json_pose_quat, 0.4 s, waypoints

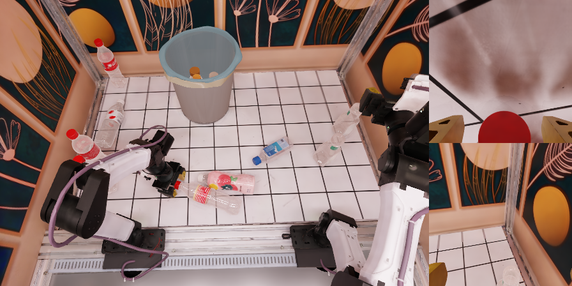R 281 -412 380, 94 -28 -18, -27 -96 7, 82. L 182 170 28, -13 -32 -94, 92 -38 0, 52. Camera -107 26 855, 49 1 -87, -2 -100 -2
{"right": {"position": [0.281, -0.412, 0.380], "rotation": [0.116, 0.762, -0.084, 0.631], "gripper": 0.082}, "left": {"position": [0.182, 0.170, 0.028], "rotation": [0.098, 0.819, 0.547, -0.147], "gripper": 0.052}}

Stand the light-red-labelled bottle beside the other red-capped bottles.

{"left": {"position": [0.181, 0.170, 0.028], "rotation": [0.096, 0.818, 0.547, -0.146], "gripper": 0.026}}
